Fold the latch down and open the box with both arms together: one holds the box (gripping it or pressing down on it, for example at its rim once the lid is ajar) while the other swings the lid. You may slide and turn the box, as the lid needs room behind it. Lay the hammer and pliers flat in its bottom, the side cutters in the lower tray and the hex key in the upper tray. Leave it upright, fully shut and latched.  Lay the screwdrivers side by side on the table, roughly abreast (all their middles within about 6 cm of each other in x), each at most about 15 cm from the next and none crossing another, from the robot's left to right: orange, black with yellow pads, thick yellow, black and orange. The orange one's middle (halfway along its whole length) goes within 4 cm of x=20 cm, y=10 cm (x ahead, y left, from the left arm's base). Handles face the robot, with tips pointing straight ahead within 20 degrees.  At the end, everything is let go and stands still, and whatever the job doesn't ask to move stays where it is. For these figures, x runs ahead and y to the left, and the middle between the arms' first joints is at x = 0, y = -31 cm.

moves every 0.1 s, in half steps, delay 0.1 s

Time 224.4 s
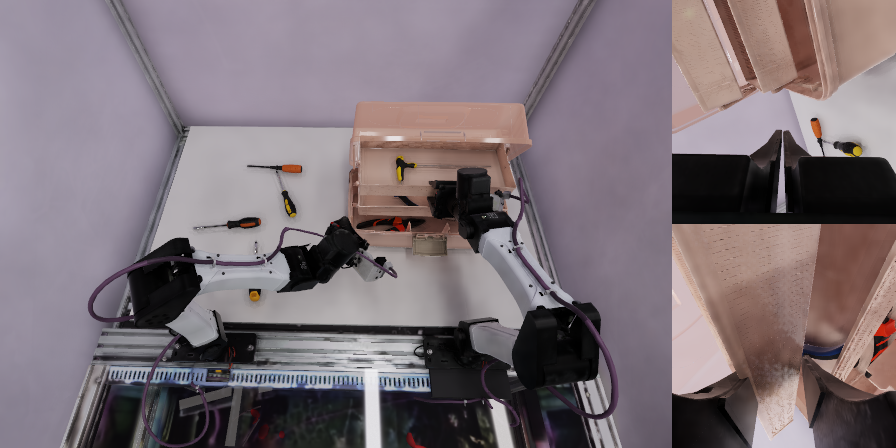C559 R558687392501559581496581441036 L504695372548545576467589468000

R501496509 L547350537527512453500
R501496509 L552352520527510453500
R501494507 L554354512527510453500
R501494507 L552358511526510454500
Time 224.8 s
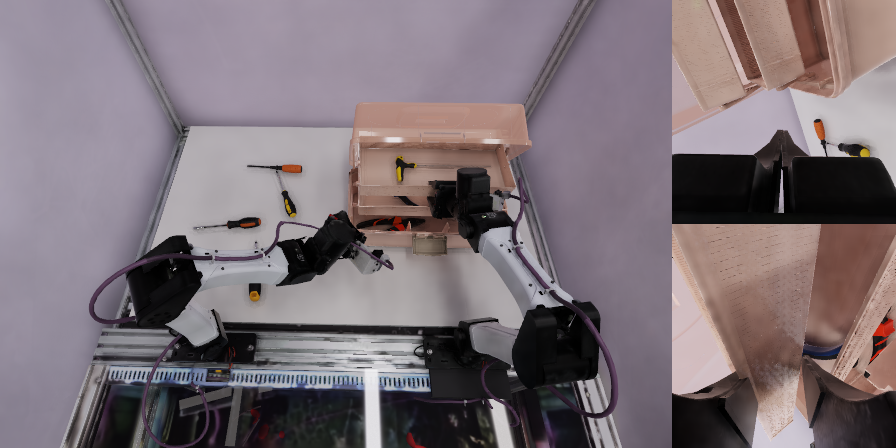C559 R558687392501559581496581441036 L503694376548544575467589468000

R501494507 L547360511526508454500
R501492507 L549352532529514452500
R501492507 L541362546528516453500
R502490505 L536388552525520461500
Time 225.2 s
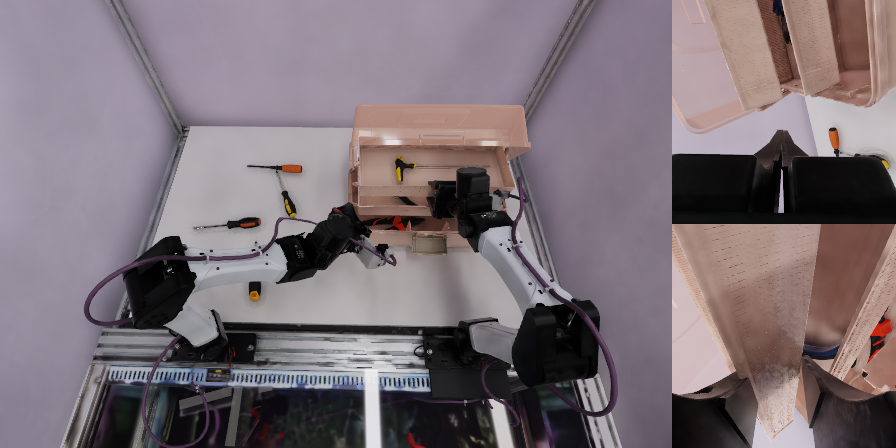C559 R558688392501560580497580441036 L508684377556535575474593475000

R502490505 L524424541521514472500
R502490505 L528438531518516477500
R502490505 L533444525518516477500
R500490504 L531446529516514478500
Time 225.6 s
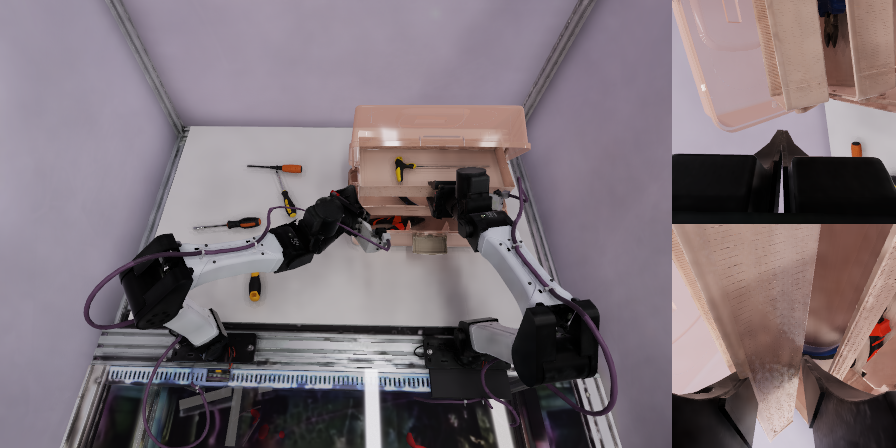C559 R558688392501560580497580440036 L509677383562527574481596481000

R500490504 L526450531516512478500
R500490504 L524454530515510480500
R500490504 L524456525515510480500
R500490504 L524458525514510482500
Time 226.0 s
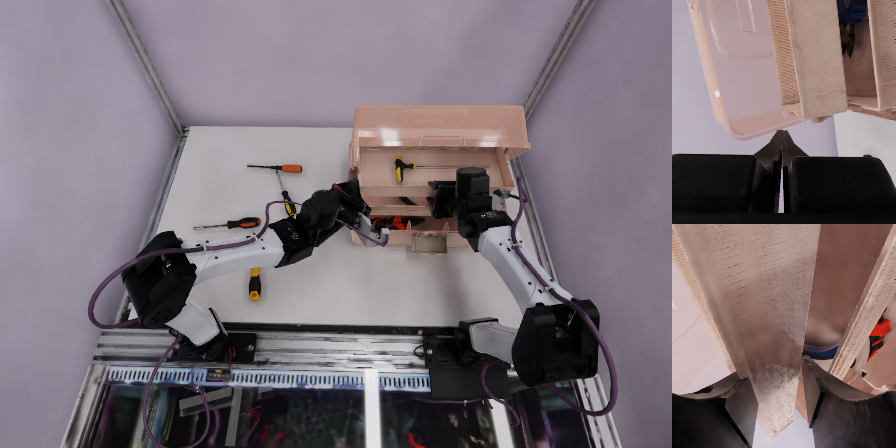C559 R558688392501560580497580440036 L511675386566523571483597484000

R500490504 L522456525514510482500
R500490504 L518458523514508482500
R500490504 L517462516511506483500
R500490504 L517466511511504483500
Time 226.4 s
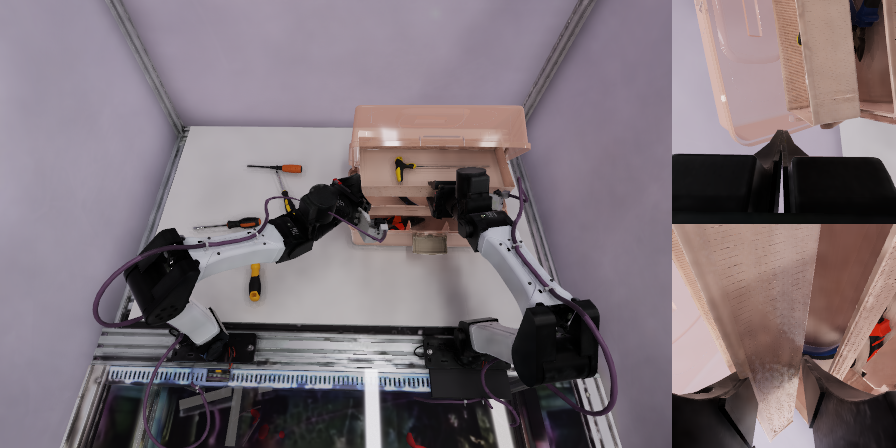C559 R558688392501560580497580440036 L511673388569521569484598486000

R500490504 L515468511511502485500
R500492504 L515468511511502485500
R500492504 L515468511511502485500
R500492504 L511470509510502487500
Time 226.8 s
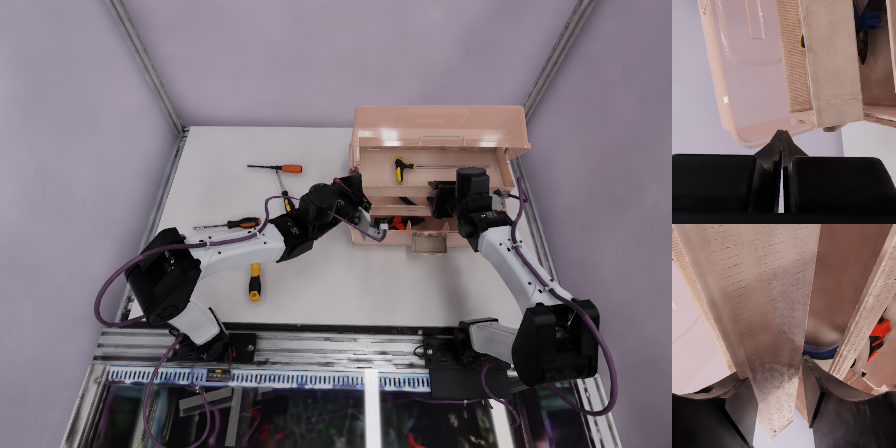C559 R558688392501560580497580440036 L512673389570520568485598487000

R500492504 L508470508510500487500
R500492504 L502472505509500489500
R500492504 L501476503506500492500
R500492504 L501486503
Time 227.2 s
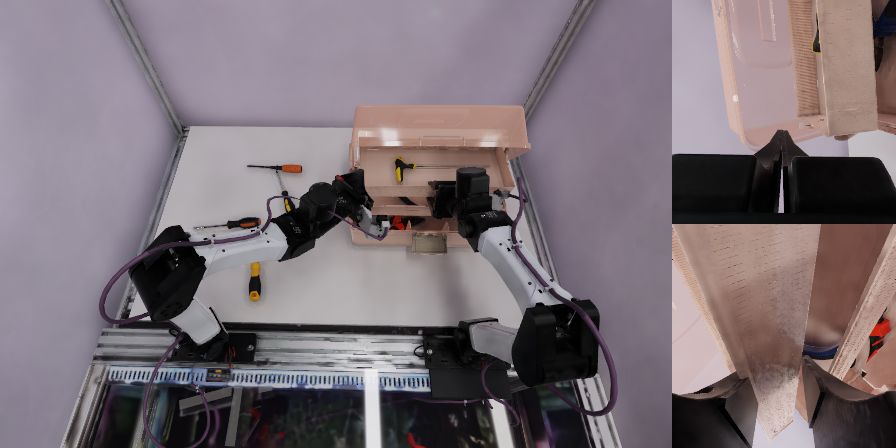C559 R558688392501560580497580440036 L514670390571513569490599491000

R500492504 L500496500
R500492504
R500492504 L498504499
R500492504 L498506499
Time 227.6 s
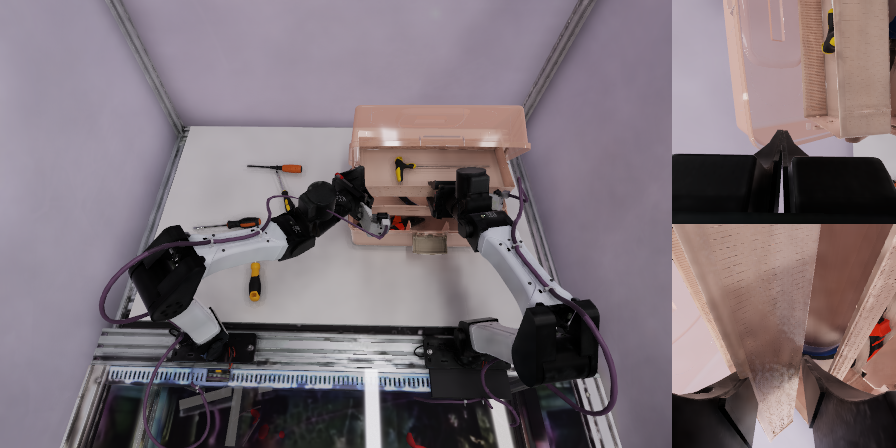C559 R558688392501560580497580441036 L514669390572512569491599492000

R501492503 L498506499
R501492503 L498506499
R501492503 L498506499
R501492503 L498506499
R501492503 L498506499
R501494503 L498506499
R501492503 L508498517
R501492503 L518488534499502502500
R501494503 L531484550
R501494503 L540488554499504502500
R501494503 L545500547
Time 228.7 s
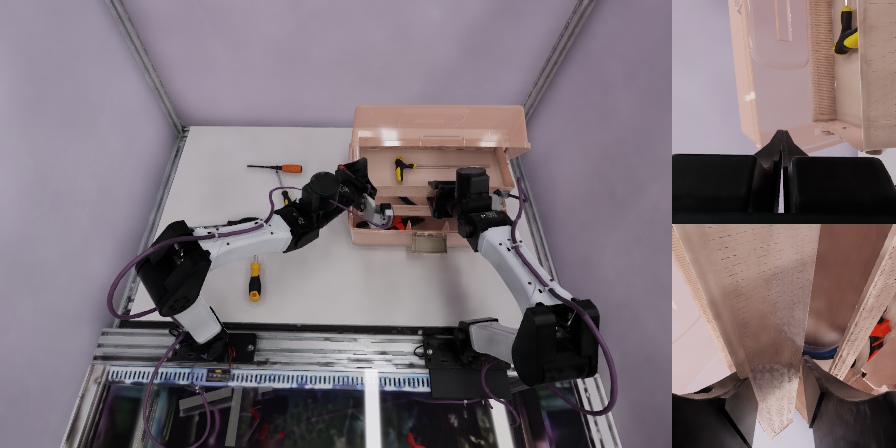C559 R558688392501560580497580441036 L517665397572511569492599492000

R501494503 L546506539498504504500
R501494503 L536496528
R501494503 L524486519
R501494503 L513486510
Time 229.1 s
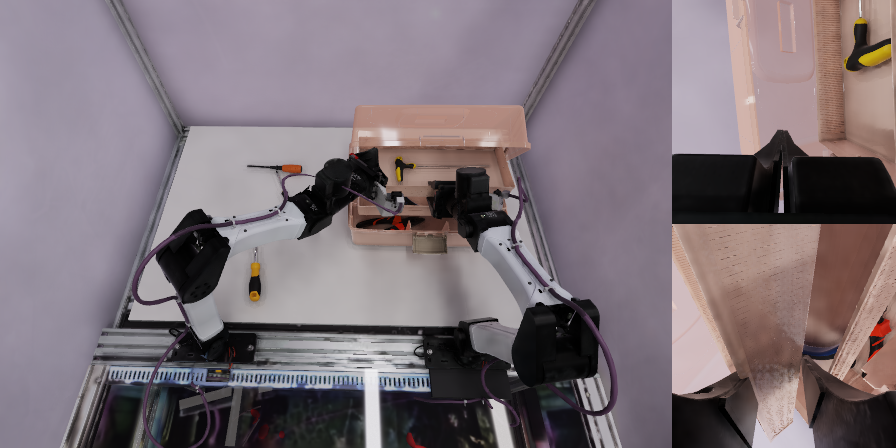C559 R558688392501560580497580441036 L523665401573512568492599491000

R501494503 L507490505
R500492504502500501518 L503500503
R499490506502500501518 L503500503
R501472483502500501518 L503500503
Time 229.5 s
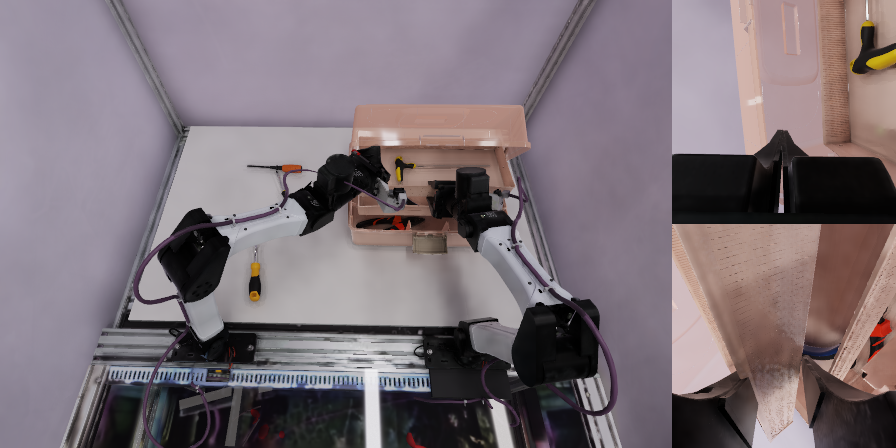C559 R558687393501558582499582442043 L523664402573512568491599491000

R501470452494504508500 L503500503
R502458425490508513500 L503500503
R500452407489508517500 L501504503
R498482419481508518500 L502504501
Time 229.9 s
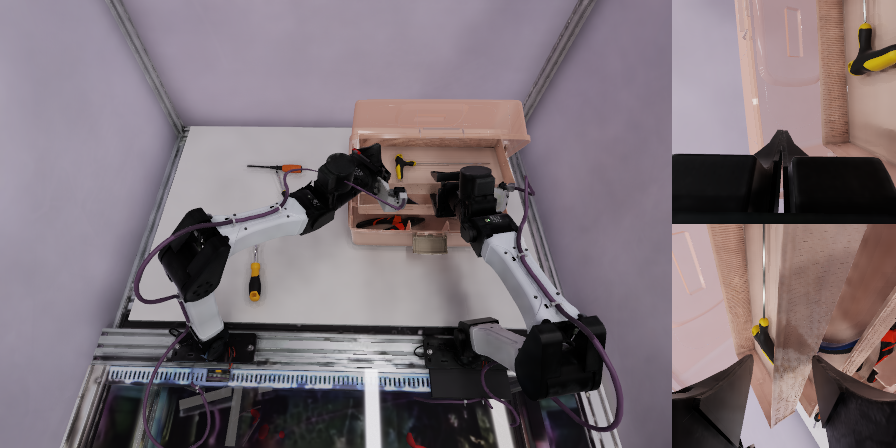C559 R558675390502547588505588453054 L524663402573512568491599492000

R498540408458506517488
R496590401439506515488
R495594389433504515491
R497574420430506516492 L500494500
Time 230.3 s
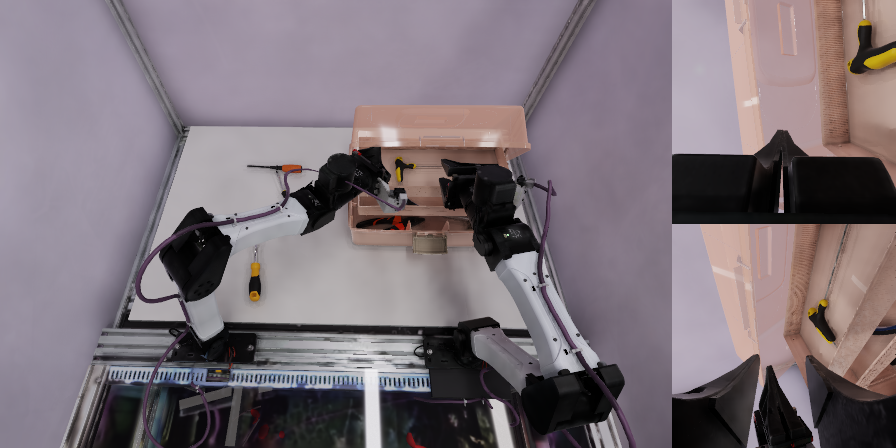C559 R559659383503535594504593465043 L524664402573514567490599491000

R503554458426506516493 L500494500
R504566484424506516495 L500494500
R501592507418506515495 L500494500
R499608506413502515495 L500494500
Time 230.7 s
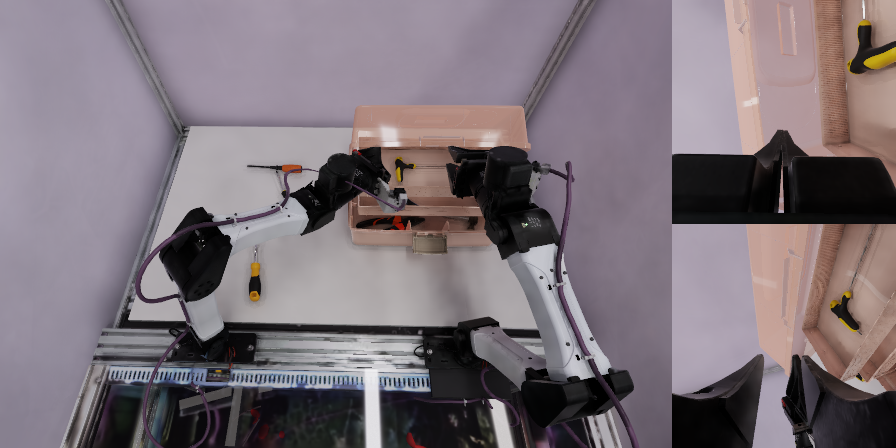C559 R559646384505538593503593462035 L524664402573514567490599491000

R494602493419500518500 L500494500
R495576496425500518495 L500494500
R494576493422500519500 L500494500
R492584488423500517500 L500494500
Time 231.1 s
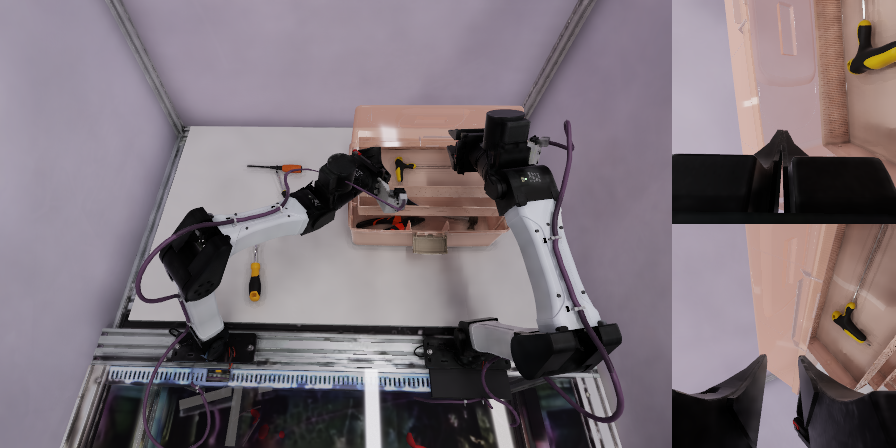C559 R561642394506548587502588452028 L524664402573514567490599491000

R493592486422500519500 L500494500
R492604473420500518500 L500494500
R493600471422502519500 L500494500
R493600466425502518500 L500494500
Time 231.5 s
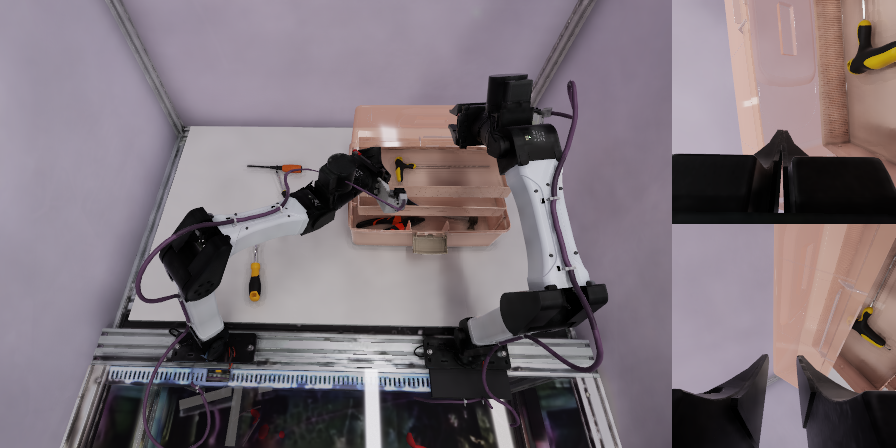C559 R561637403506554584503584445027 L524664402573514567490599491000

R491610455427502519500 L500494500
R492622447429502520500 L500494500
R492628442429504520500 L500494500
R491630444430504520500 L500494500
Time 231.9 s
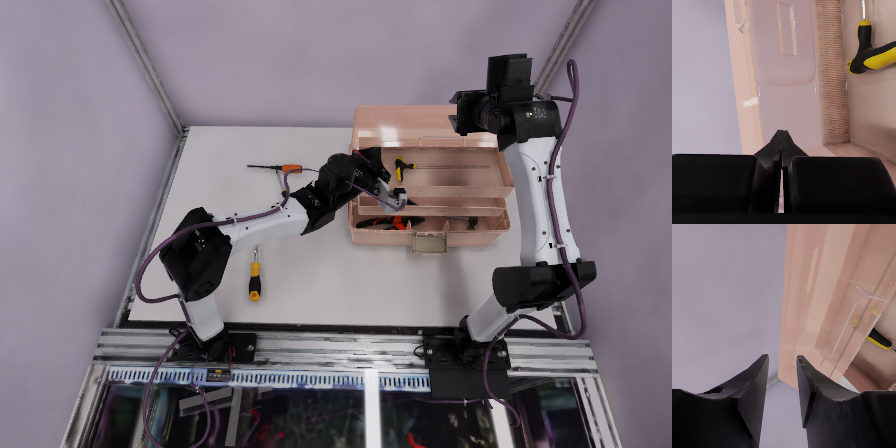C559 R561636407506559580504580440027 L524664402573514567490599491000

R490626448432504521500 L500494500
R490624448432506521500 L500494500
R491622449432506521500 L500494500
R491614444437506521500 L500496500
